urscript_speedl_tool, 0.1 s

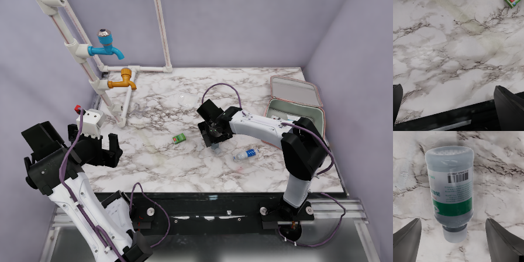R 82 792 394, -12 94 33, 92 -2 39, 64. L -285 588 268, 19 64 74, 97 -1 -25, 89. Camera 852, 0 87 49, 100 0 0

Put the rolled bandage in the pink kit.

speedl(in_tool([-0.003, -0.012, 0.003, 0.00, 0.02, -0.03]), a=5) # right
rq_move(75) # right
speedl(in_tool([0.000, 0.000, 0.000, 0.00, 0.00, 0.00]), a=5) # left
rq_move(0) # left
